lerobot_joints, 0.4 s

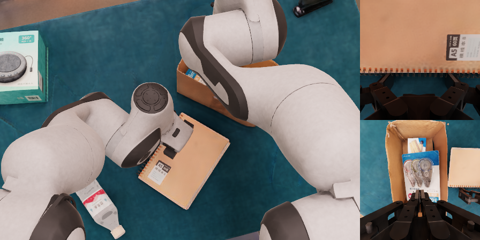R joints 5 8 -4 -119 0 127 88, 568 -238 221, 0 0 -100, -74 68 0, 1. L joints -8 30 -22 -127 25 153 39, 456 -45 9, 0 0 -100, -71 70 0, 85. Camera 118 -33 1252, 29 -6 -95, -21 -98 0
{"right_j1.pos": 4.5, "right_j2.pos": 7.7, "right_j3.pos": -3.6, "right_j4.pos": -119.3, "right_j5.pos": 0.5, "right_j6.pos": 126.9, "right_j7.pos": 88.3, "right_grip.pos": 2, "left_j1.pos": -8.5, "left_j2.pos": 30.3, "left_j3.pos": -22.2, "left_j4.pos": -126.6, "left_j5.pos": 25.5, "left_j6.pos": 153.0, "left_j7.pos": 38.8, "left_grip.pos": 100}

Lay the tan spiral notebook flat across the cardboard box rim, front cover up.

{"right_j1.pos": 4.5, "right_j2.pos": 7.7, "right_j3.pos": -3.6, "right_j4.pos": -119.3, "right_j5.pos": 0.5, "right_j6.pos": 126.9, "right_j7.pos": 88.3, "right_grip.pos": 0, "left_j1.pos": -14.0, "left_j2.pos": 26.8, "left_j3.pos": -22.2, "left_j4.pos": -132.0, "left_j5.pos": 23.6, "left_j6.pos": 155.1, "left_j7.pos": 26.5, "left_grip.pos": 100}
